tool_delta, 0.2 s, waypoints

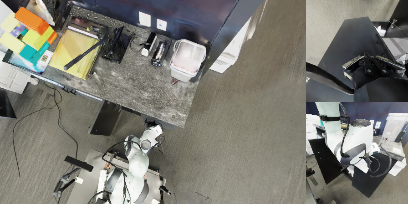R 7 1618 127, 16 86 48, -94 -1 33, 0. Camera 1833, 0 98 18, 100 0 0

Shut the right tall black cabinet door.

R492501521501497499499
